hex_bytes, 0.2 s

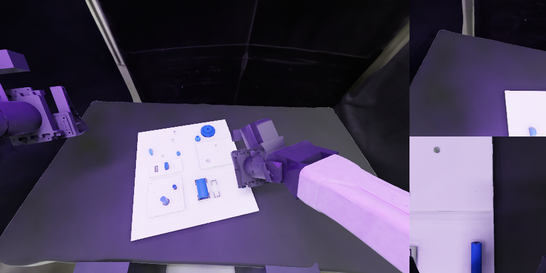R 132 458 150, -8 92 38, 98 0 19, 40. L -335 292 219, -14 66 73, 98 -1 21, 73. Camera 510, 0 82 57, 100 0 0

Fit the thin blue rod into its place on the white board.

7FE802848800800800731800800800800800800038
